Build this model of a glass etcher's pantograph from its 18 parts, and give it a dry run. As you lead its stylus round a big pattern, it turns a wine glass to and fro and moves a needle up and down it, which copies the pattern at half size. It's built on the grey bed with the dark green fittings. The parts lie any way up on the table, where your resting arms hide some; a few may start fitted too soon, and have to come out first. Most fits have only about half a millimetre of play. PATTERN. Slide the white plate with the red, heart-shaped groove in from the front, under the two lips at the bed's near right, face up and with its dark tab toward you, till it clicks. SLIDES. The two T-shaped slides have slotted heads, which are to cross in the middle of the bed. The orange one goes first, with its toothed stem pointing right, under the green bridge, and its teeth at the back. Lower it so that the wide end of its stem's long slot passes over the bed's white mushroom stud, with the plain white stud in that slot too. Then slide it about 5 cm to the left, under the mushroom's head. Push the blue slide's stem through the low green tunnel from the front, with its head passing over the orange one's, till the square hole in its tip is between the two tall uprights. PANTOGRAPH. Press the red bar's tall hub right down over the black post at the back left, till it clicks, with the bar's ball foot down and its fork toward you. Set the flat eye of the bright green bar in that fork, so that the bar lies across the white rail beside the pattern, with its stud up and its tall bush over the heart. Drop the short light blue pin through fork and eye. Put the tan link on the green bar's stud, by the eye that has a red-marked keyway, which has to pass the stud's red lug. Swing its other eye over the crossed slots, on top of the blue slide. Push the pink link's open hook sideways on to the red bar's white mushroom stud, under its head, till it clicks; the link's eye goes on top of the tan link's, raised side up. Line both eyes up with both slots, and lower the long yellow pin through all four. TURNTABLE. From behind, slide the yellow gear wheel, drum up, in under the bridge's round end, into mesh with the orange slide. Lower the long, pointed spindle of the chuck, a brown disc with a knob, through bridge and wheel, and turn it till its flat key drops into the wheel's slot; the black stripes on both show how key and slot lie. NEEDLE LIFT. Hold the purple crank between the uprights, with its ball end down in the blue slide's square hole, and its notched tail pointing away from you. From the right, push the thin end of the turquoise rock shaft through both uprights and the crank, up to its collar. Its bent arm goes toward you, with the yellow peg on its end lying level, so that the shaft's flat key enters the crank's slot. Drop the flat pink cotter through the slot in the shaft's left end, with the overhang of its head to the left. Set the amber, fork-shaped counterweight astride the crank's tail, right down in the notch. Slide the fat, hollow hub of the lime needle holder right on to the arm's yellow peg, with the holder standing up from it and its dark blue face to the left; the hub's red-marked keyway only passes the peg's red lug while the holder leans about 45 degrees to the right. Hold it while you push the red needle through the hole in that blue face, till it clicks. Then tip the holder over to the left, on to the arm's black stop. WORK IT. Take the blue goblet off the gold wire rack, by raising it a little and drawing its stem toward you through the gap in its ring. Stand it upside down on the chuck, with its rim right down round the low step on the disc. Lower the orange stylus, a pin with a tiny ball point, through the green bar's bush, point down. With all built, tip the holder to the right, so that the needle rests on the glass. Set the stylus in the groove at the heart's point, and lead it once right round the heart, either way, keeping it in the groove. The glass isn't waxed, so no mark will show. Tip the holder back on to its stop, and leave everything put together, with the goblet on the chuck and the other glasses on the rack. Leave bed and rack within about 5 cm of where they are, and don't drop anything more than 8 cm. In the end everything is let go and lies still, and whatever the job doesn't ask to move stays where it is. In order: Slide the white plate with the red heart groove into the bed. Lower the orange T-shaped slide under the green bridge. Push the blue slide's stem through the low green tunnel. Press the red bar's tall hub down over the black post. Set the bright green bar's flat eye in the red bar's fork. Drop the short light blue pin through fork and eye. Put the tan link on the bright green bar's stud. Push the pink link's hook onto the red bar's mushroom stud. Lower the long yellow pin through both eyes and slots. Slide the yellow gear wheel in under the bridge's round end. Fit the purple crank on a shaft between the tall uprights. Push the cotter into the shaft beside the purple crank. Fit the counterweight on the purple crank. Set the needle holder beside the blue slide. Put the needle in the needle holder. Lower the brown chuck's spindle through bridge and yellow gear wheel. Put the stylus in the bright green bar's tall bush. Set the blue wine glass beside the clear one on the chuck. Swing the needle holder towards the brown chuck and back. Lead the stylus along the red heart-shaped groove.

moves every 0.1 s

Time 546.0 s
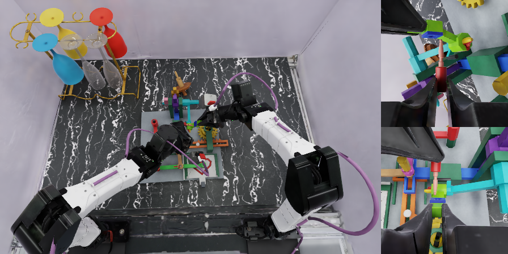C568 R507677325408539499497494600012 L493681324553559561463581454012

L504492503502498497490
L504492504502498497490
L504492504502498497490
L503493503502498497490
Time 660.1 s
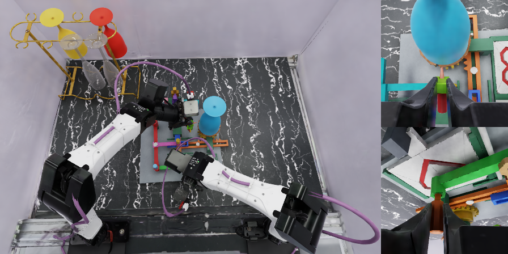C568 R511694287506599513413499548015 L503675325586552505503506400012

L505498502
L501498502
L499498502
L499498502
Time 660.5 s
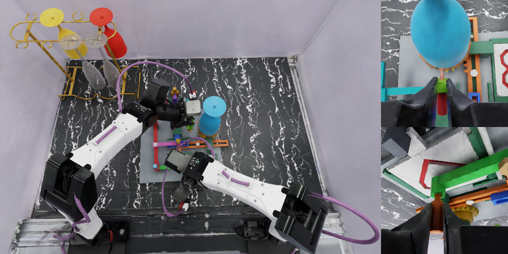C568 R511694287506599513413499548015 L504675325585552505503505400012

L499498502
L499498501
L499498501
L499498501
L499498501
L499498501
L499499501
hold
L500499501
L501499501
L502500501
L503500501
L504500501
L505500501501501500500
L504500501
L504500501
L504501501
L504501501
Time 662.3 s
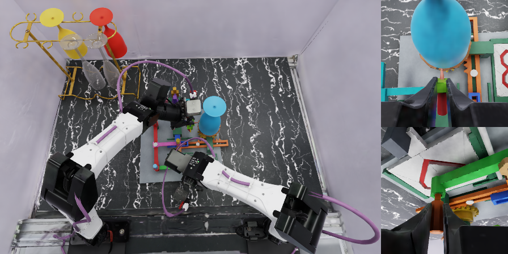C568 R511694287506599513413499548015 L504675325585552505503505400012

L504500501
L503500501
L503500501
hold
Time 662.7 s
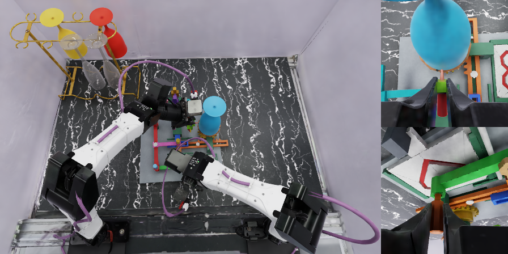C568 R511694287506599513413499548015 L505675325585552505503505400012

hold
hold
hold
L500500501501500500514
L500500501500500500514
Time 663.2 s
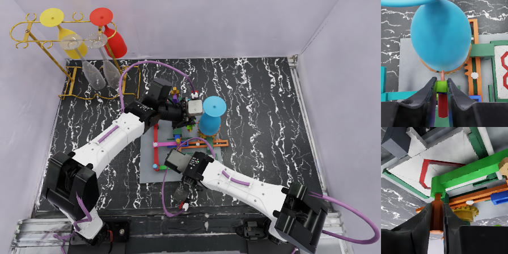C568 R511694287506599513413499548015 L506675325586552505502506400019

L496497500500499500512
L490495499
L484491498499498500500
L479486497500497500500
